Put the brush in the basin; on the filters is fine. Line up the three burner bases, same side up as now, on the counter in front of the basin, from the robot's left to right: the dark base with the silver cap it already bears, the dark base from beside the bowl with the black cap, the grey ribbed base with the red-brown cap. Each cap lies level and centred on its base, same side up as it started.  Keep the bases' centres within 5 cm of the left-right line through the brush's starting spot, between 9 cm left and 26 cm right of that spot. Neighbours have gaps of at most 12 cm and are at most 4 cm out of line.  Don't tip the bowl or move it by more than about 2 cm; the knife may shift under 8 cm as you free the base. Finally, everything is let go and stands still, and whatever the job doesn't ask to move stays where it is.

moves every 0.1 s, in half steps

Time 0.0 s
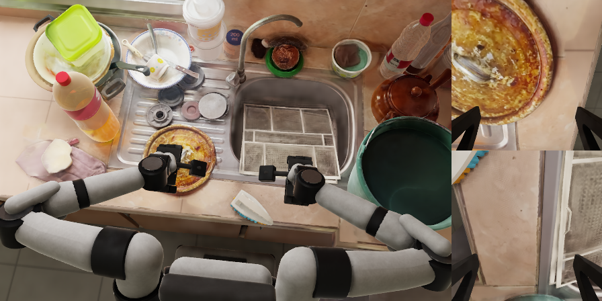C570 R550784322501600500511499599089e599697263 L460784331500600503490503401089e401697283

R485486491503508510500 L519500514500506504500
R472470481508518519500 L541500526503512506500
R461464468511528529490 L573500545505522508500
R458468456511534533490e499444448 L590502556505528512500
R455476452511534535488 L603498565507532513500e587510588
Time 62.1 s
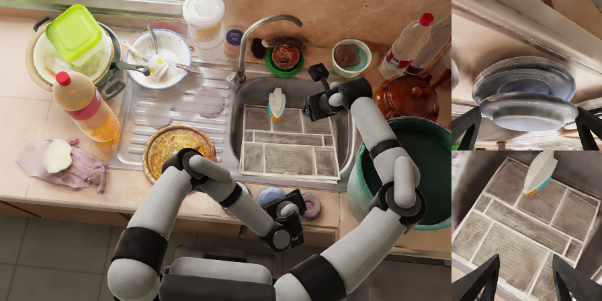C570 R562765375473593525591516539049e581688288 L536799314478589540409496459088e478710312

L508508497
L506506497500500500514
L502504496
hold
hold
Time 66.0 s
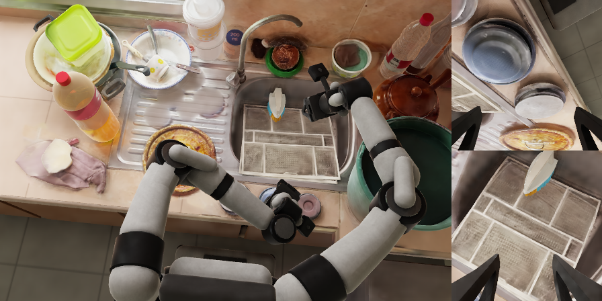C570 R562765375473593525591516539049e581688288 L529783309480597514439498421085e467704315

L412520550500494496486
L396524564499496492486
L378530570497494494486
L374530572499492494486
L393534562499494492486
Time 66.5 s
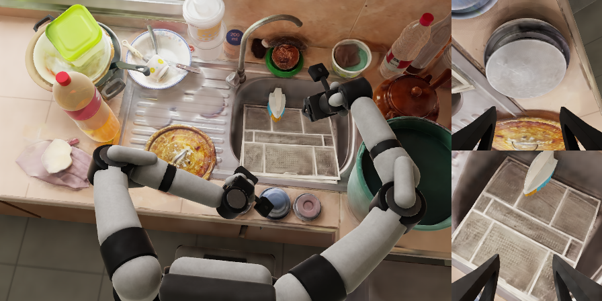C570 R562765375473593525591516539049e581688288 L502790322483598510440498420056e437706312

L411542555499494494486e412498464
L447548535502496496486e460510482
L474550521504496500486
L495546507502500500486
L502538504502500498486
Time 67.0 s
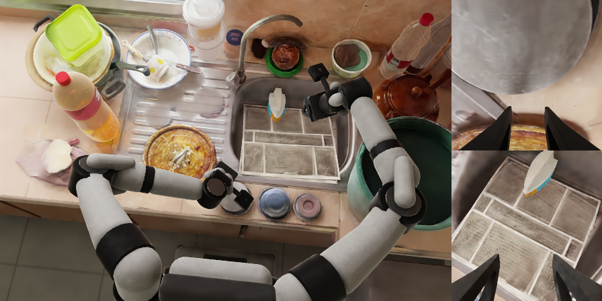C570 R562765375473593525591516539049e581688288 L492801327485598508443498418027e428709308

L505518510504500498486
L505506510504500498486
L505500510504502498489
L503500510504502498493
L501500512
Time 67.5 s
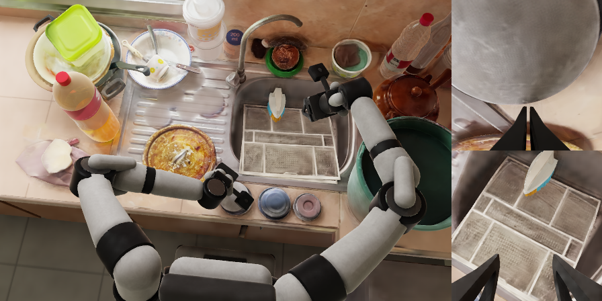C570 R562765375473593525591516539049e581688288 L492803326485599508442498419003e428711308

L503498512
L501500508
L500500504
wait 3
L508500497
L513500493
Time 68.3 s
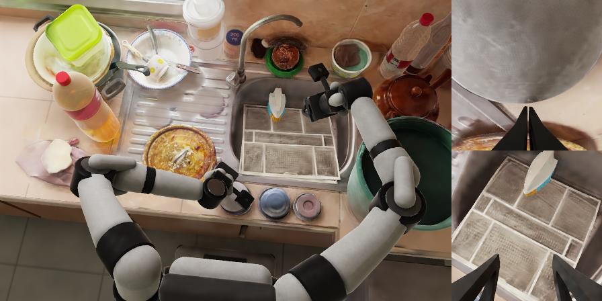C570 R562765375473593525591516539049e581688288 L493803327486599510442500419001e428711308

L515500491
L513500491
L507500491
L507502491
L507502489
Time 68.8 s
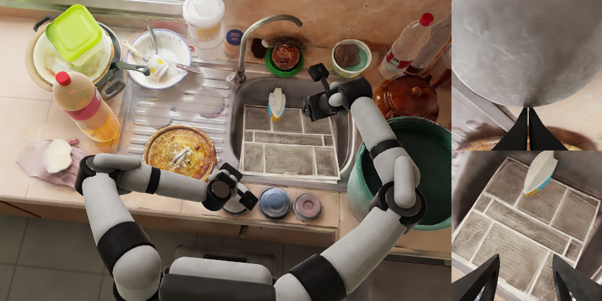C570 R562765375473593525591516539049e581688288 L496803327487599511442501419001e430712309

L507502489
L495498494
L484496502
L482472504
L482448506
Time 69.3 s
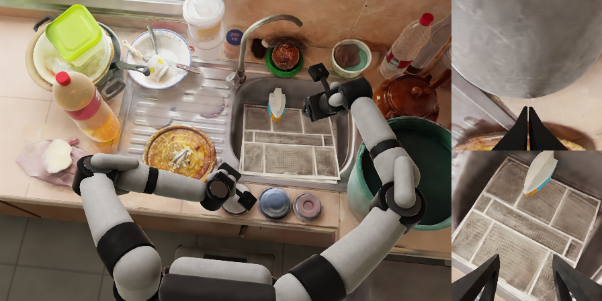C570 R562765375473593525591516539049e581688288 L495800327487599510441501419001e428709308

L469430509
L445430513
L427444513
L431458513
L442466507
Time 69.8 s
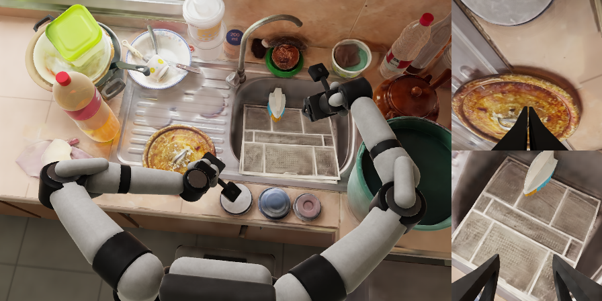C570 R562765375473593525591516539049e581688288 L483788330487599511441501419001e418697301

L456472506
L466476505
L472480501
L478482498
L482484500e497474486
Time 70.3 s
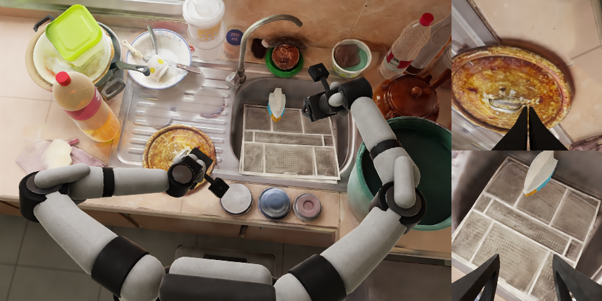C570 R562765375473593525591516539049e581688288 L475784332486598511441501419001e412691294

L486486499e501474490
L488488503
L484490503
L486492501
L488492501
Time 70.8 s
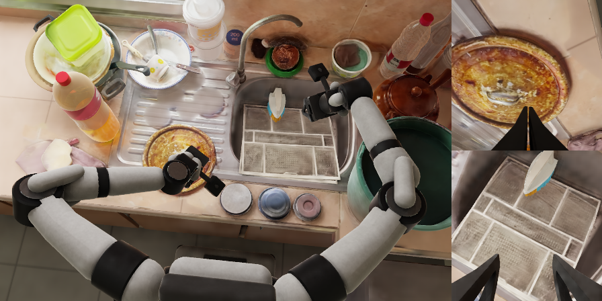C570 R562765375473593525591516539049e581688288 L472781332486599510441500419001e411687291

L490492499
L492494499
L498496498
L500498496
L502498496
L500498496
L500496498
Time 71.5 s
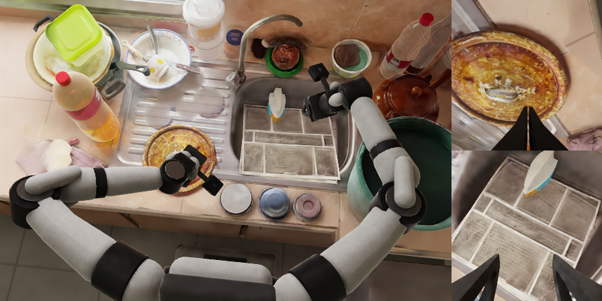C570 R562765375473593525591516539049e581688288 L471780332486599510442500419001e410687290

L500498498
hold
hold
hold
L500500498500498502540
L500500498500498502540
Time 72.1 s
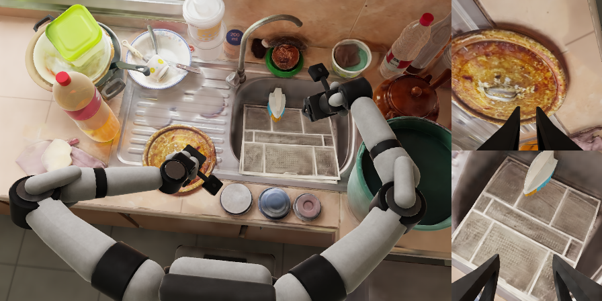C570 R562765375473593525591516539049e581688288 L470780332486598510442500418024e410686290

L502500500500500500540
L502498500500500500540
L502498500500500500540
L502500500500500500528
L502500500500500500512
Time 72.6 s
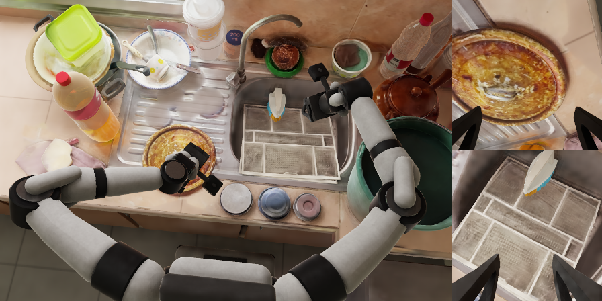C570 R562765375473593525591516539049e581688288 L470780332486598510442500418087e410686290

hold
hold
hold
hold
hold
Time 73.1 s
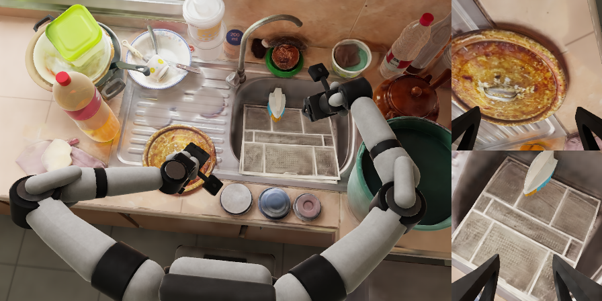C570 R562765375473593525591516539049e581688288 L470780332486598510442500418089e411686290

hold
hold
hold
hold
hold
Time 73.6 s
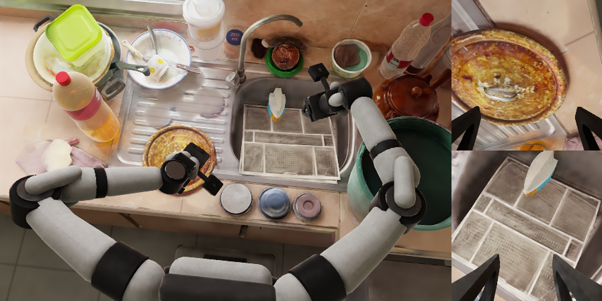C570 R562765375473593525591516539049e581688288 L470780332486598510442500418089e411686290

hold
hold
hold
hold
hold
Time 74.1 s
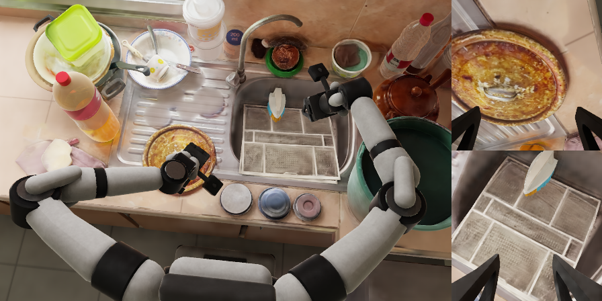C570 R562765375473593525591516539049e581688288 L470780332486598510442500418089e411686290

done
